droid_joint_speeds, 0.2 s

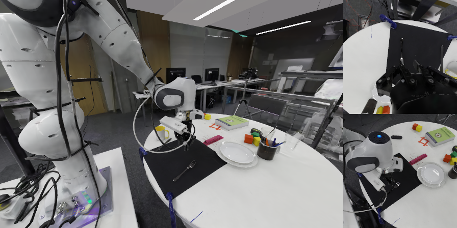R joints -3 0 -7 -144 0 142 -23, 448 -83 159, -3 0 -100, -21 98 1, 36. Camera 171 -494 538, 43 82 -37, 88 -47 -3

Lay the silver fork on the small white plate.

[-0.04, 0.28, 0.00, -0.04, 0.09, 0.39, -0.15, 0.58]
